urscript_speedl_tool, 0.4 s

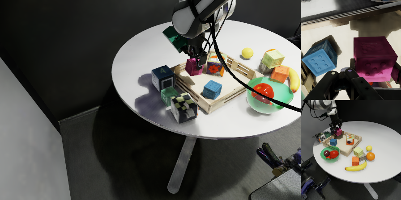R 153 471 650, 13 99 8, -32 -3 95, 52. Camera 582, -6 72 69, 100 8 0

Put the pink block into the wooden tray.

speedl(in_tool([0.009, 0.009, 0.065, 0.02, -0.07, 0.00]), a=5)
rq_move(220)
